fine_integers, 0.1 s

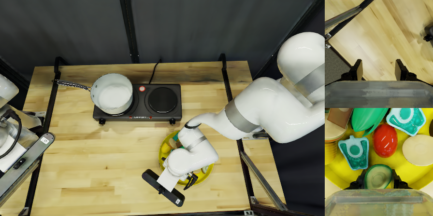R -218 -148 20, 0 -1 -100, -63 -78 1, 45. L -171 308 285, 0 0 -100, 80 -60 0, 59. Camera -299 -82 886, 40 -2 -91, -4 -100 1
-21824,-14751,1962,29496,-10451,101,4488,-17115,30790,28511,28093,14009,20,5866

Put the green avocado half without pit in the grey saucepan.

-21910,-14596,4983,29547,-10459,-7,0,-17109,30782,28515,28086,14024,22,5964
